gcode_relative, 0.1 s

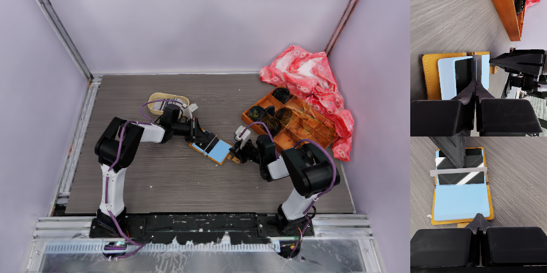R 309 -128 21, 58 73 -38, 78 -62 1, 0. L 351 -26 32, 12 -91 -41, -29 -42 86, 1. Camera -158 -29 966, 49 1 -87, -1 -100 -2

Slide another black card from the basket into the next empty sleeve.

T2 G91 G1 X-0.6 Y-0.5 Z0.3 A0.0 B0.0 C0.0 S0.0
